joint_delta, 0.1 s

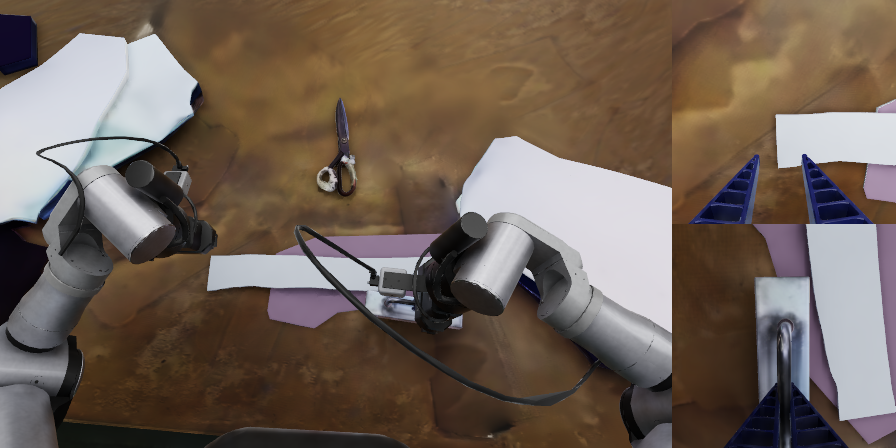R joints -58 -67 46 -114 -85 84 -116, 344 -177 81, 1 25 -97, 99 -11 -2, 9. L joints -48 47 -17 -105 53 109 49, 432 238 108, 26 -1 -97, 3 -100 1, 36. Camera 165 -38 840, 41 2 -91, 4 -100 0

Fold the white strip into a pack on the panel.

R544433473464475472461491 L462513433588558489492495
